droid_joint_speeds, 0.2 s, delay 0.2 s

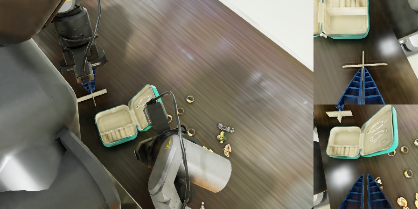R joints 0 -32 20 -119 130 -76 44, 242 -82 61, 8 54 -84, 97 -24 -6, 6. L joints -21 57 -46 -103 -100 -62 -10, 215 165 24, -17 -47 -87, -94 35 0, 2. Camera 32 -357 955, 28 35 -89, 78 -62 0

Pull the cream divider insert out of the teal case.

[-0.58, -0.12, 0.22, 0.29, 0.11, -0.22, 0.54, 0.84, 0.00, 0.01, 0.01, -0.01, 0.01, 0.00, 0.02, 0.84]
